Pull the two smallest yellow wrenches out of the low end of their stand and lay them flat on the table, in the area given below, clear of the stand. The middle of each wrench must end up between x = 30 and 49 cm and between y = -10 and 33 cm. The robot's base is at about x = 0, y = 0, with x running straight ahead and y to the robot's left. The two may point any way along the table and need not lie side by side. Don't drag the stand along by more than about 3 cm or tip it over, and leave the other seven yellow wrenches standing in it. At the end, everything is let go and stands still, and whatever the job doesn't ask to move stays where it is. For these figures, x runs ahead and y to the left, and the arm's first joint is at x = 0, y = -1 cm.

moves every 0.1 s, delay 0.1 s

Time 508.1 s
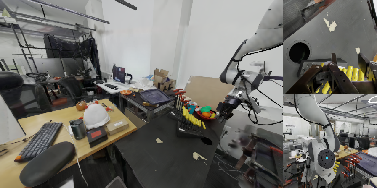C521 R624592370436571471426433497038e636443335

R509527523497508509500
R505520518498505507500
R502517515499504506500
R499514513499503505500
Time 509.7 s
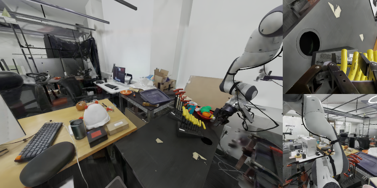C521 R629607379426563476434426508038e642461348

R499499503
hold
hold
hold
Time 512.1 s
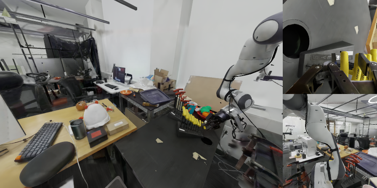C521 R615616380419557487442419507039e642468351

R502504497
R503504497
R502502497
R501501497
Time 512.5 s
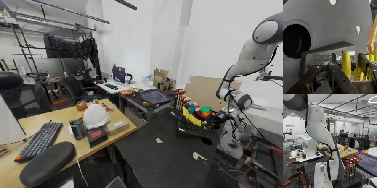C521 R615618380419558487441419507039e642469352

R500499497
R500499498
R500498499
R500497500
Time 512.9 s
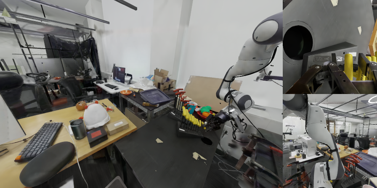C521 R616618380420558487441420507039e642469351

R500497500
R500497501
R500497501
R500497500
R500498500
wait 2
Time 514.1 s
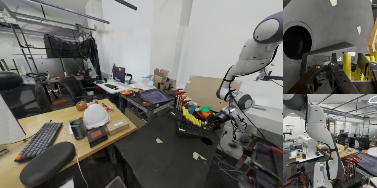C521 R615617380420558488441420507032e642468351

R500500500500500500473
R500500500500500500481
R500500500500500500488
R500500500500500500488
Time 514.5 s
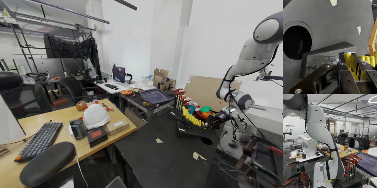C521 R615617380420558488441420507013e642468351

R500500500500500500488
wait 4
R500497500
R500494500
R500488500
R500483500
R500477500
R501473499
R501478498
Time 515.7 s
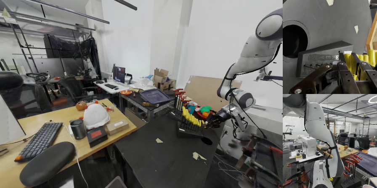C521 R615614380419558489441419506013e642465350

R502485497
R502492495
R502497495497499499490
R502500495497499499490
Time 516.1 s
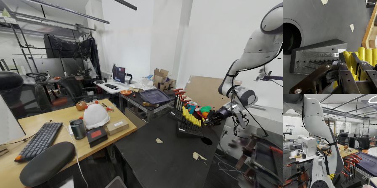C521 R615609381419558490442419505013e642461348

R502500496497498499490
R501500498
hold
hold
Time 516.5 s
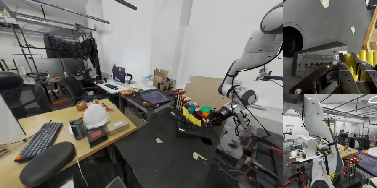C521 R616609379420559488441420506013e642461348

R500499502
R500499503
R500499503
R500499502
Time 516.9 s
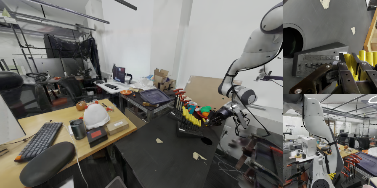C521 R616609379420559487440420507013e641460348

hold
hold
hold
hold
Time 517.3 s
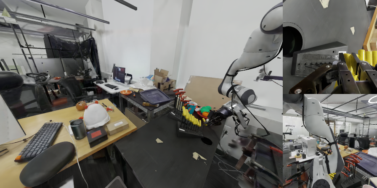C521 R615609380420559487440420506013e641460348

hold
R499497492499501495490
R497492484497501490490
R489492475495500483490
R481490467493500477490
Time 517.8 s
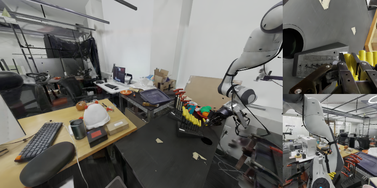C521 R615609378422561487438422509013e639459346

R472491462493499474490
R467492459493499473490
R474493465495500479490
R475496465495500481490
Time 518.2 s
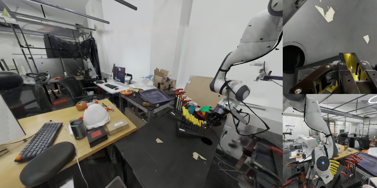C521 R607608370438576480422439513013e628451339

R477499466495501482490
R480501468496501482490
R476502467496501482490
R472503466496501482490
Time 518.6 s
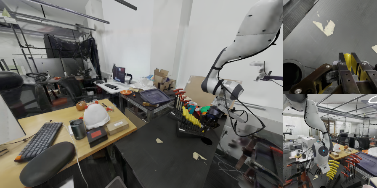C521 R598609362451584475413454516013e619447331

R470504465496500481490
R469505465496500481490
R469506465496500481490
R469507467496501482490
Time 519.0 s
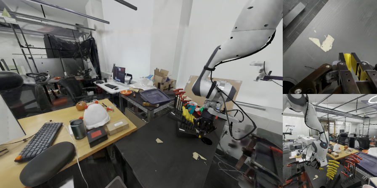C521 R587610352467589469406471518010e610446324

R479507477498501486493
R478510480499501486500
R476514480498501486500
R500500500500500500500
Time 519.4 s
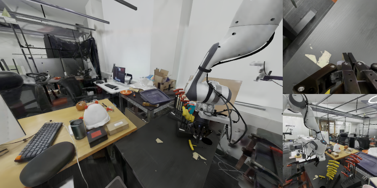C521 R578611343480591465403486520000e603446317

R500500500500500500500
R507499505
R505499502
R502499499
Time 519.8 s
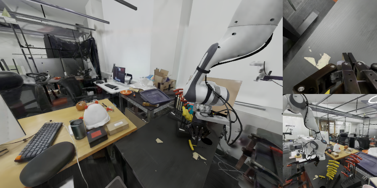C521 R577611343482592464403489521000e601447316

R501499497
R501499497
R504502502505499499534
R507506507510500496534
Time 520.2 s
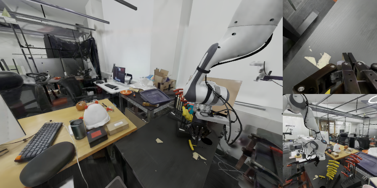C521 R577611343482592464403489521001e601447316

R514514516516500492532
R519519519519501490523
R516519514516501492516
R516521512514500492507
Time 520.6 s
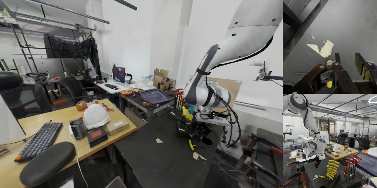C521 R580614349487597477402492520031e600448315

R516521512513500493500
R515521514513500493500
R512519513511500494500
R507516510508500496500
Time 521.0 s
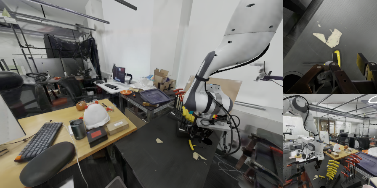C521 R584618352493599489402496520034e596452315

R505515509507500497500
R503514508506500497500
R503514507505500497500
R504515506505500497500
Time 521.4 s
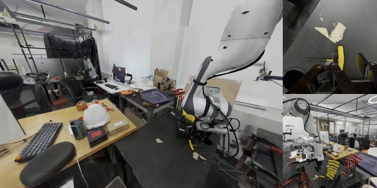C521 R586621354496600495402498521034e594455316

R504515506505500497500
R504515506505500498500
R503512505504499498500
R502510504503499499500
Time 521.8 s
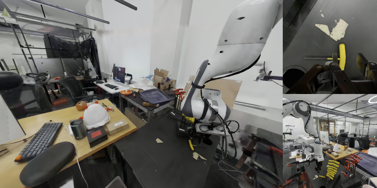C521 R586623355498600498402499521034e593457317

R502507503
R502506502
R502505502
R502505502
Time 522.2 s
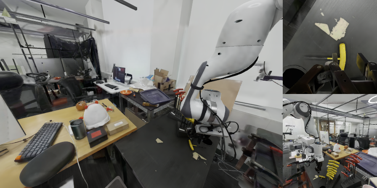C521 R586624356499600499402499520034e592459317

R502505502
R502504501
R501502501
hold
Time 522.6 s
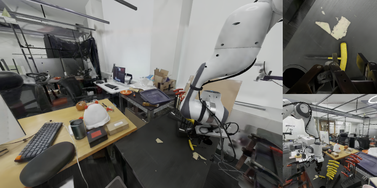C521 R587625356499600500402499520034e592460318

hold
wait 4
R499510500
R497520502
R498521502
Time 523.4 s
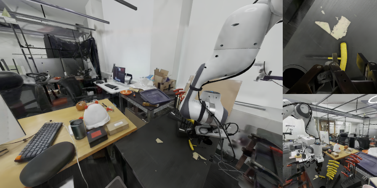C521 R587626356499600500402499520034e592461319

R499526503500500499500
R500526503
R499525503
R499522503
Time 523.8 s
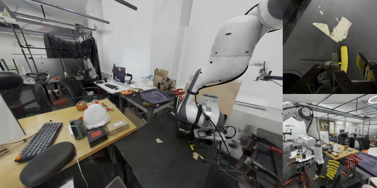C521 R586632356499600500402499520034e591466321

R499518503
R499516503
R500514503
R500513502
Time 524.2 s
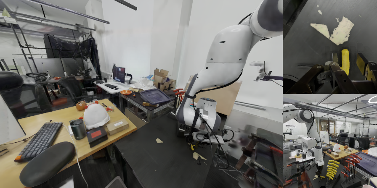C521 R586637356500600500402500520034e590471323

R500513502e497513502
R500511502e497511501
R500509502
R500506501
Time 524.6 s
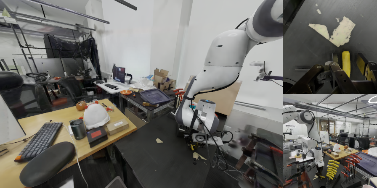C521 R586639357499600500402499520034e590473324

R500504501
R500503501
R500502501
R501502501
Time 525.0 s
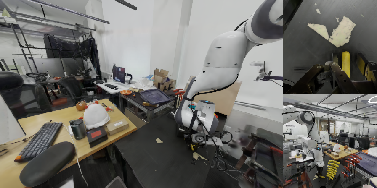C521 R586640357499600500402499520034e590474325

R501502500
hold
hold
hold
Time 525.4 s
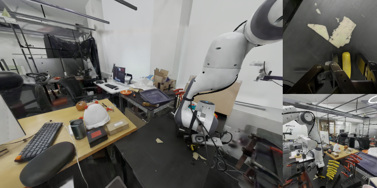C521 R586641357499600500402499520034e590475325

hold
hold
R500499501500500499466
R500499500500500499466
R500500499499500499468
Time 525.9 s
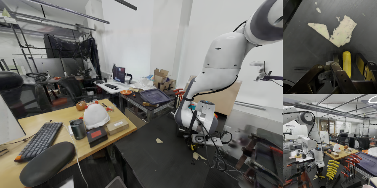C521 R586641357500600500402500520028e590475325

R499500498499501500477
R500500497499501500486
R501500497499501500487
R501500497499500500487
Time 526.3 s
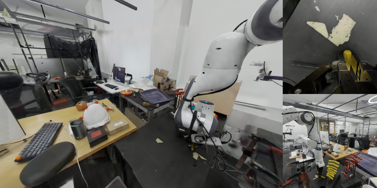C521 R586641358500600501402500520013e589475324

R501500497499500500487
R501500497
R501500497
R501500497
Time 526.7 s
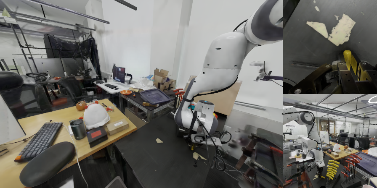C521 R586641358500600501402500520013e589475324

R501500497
R501494497
R501488497
R501477497
R501465497
R500467497
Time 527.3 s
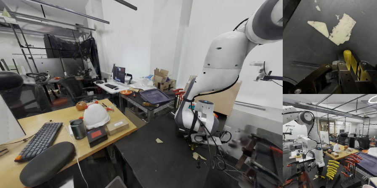C521 R586640358501600501402501520013e589474323

R499472495
R500480494
R501487495
R502490497
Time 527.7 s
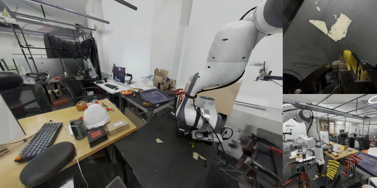C521 R586634358501600501402501520013e589469320

R501492498
R500492498
R499493499
R499495499
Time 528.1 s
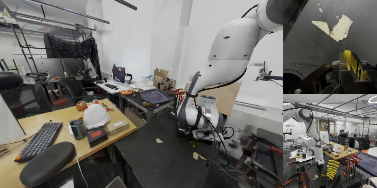C521 R586633357501600500402501520013e589467320

R499498500
hold
hold
R500502500
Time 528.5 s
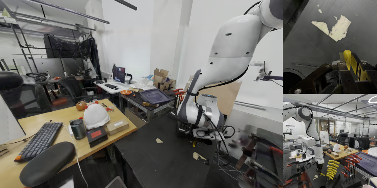C521 R586631357500600500402500520013e590466319

R500502501
R500502501
R500502501
R500502501
R500502501
R500502501
R500502501
R500502501
R500502500
R500502501
R500502501
R500502501
hold
R499501501
R498501502
R499500502
R499500501
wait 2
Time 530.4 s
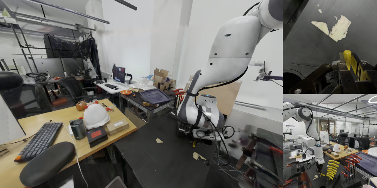C521 R586632357500600500402500520013e589466319

hold
R489499490
R478498481
R478498481
R471498474
R469497471
R467497470
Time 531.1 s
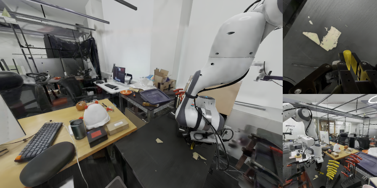C521 R579632352500600500402500520013e586466315

R465497468
R465497467
R466498469
R467499469
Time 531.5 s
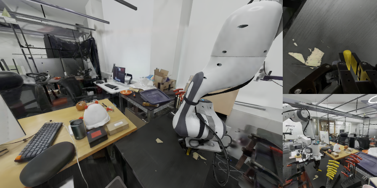C521 R568632342500600500402500520013e582466306

R467501470
R468503471
R468506471
R469509473
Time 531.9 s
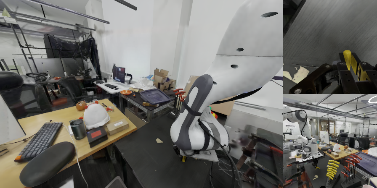C521 R557631333499600500402499519013e578467295

R472510476
R479509482
R484510487
R488511490
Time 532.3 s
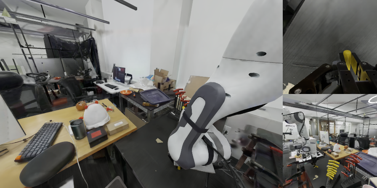C521 R549634325499600501402499519013e575470287

R490511492
R491511493
R492509494
R493507494
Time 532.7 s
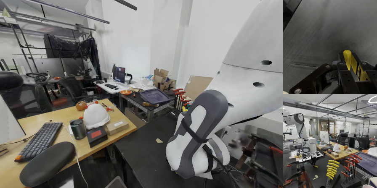C521 R546636323500600501402499520013e574472285

R495508495
R496508496e498507500
R497509496
R498508497
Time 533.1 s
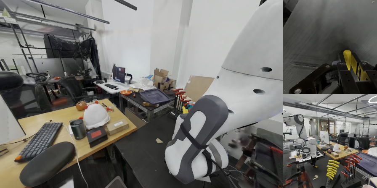C521 R544638322500600501402500520013e573475284

R499506497
R499504497499501500514
R499502496499501500513
R498501496499501500513
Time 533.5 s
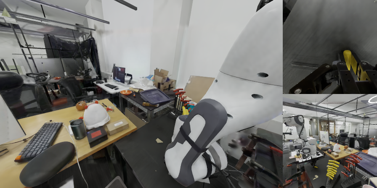C521 R544640322500600501402500519014e573476284

R498501496499501500512
R499501497
R500501498
hold
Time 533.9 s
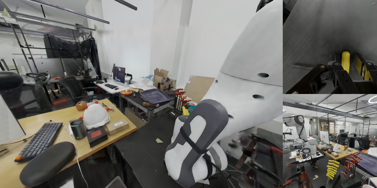C521 R544640321500600501402500520026e573476284

hold
hold
hold
hold
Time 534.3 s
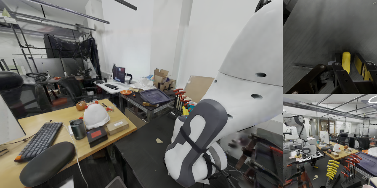C521 R544640321500600500402500521026e573476284

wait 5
R505486504
R510473508
R524461518495501505500
R537451526490503509500
R544451531488505513500
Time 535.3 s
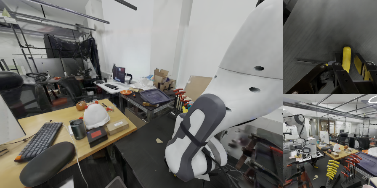C521 R546637323499600499402499521026e575473289

R545453534487506515500
R541458530489505514500
R539464523491504513500
R537469515492504512500
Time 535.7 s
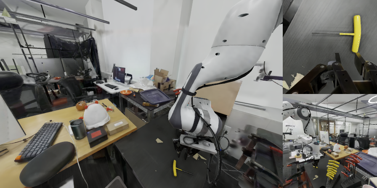C521 R558628336485598487405489530026e588462313

R537472511493504511500
R527477504496503508500
R528478507497503508500
R530477511498504508500
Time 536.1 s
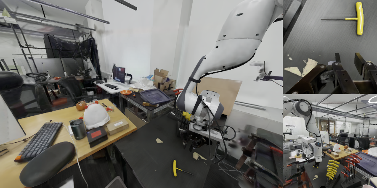C521 R568623343474595482408482536026e599456323

R535476516497505509500
R529479513498504507500
R531479515499504508505
R532478516500504508505
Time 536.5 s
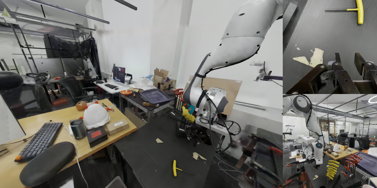C521 R576619348467592480412477541027e606453327

R536477518500505508500
R528480513500504507500
R529480515501505507500e529483504
R530480516502505508500
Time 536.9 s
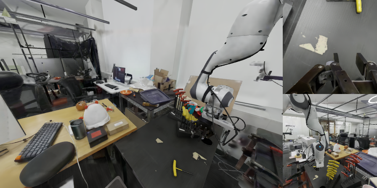C521 R584616355460590481416471546031e613450330

R535479519502505508500
R527481513502504507500
R529481515503504507500
R530480516504504507500
